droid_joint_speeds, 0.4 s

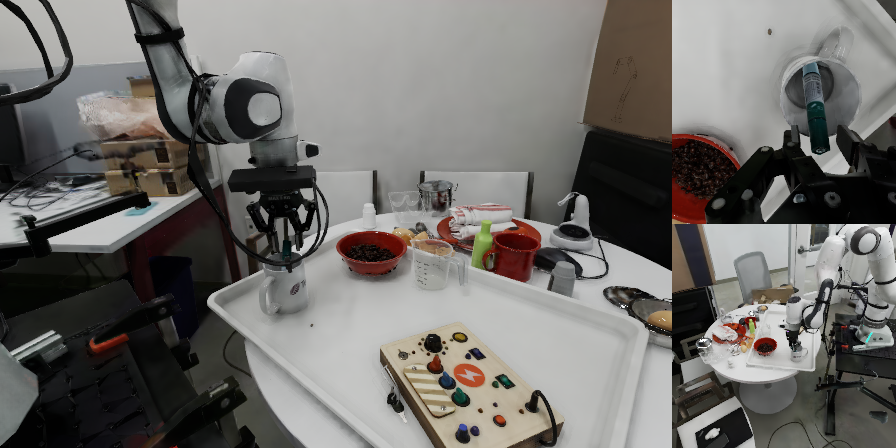R joints 20 28 -2 -138 -3 166 -24, 455 158 120, 0 0 -100, -71 71 0, 38. Camera 136 -378 417, 59 71 -39, 75 -66 -6

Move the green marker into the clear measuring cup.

[0.00, 0.00, 0.00, 0.00, 0.00, 0.00, 0.00, 0.54]
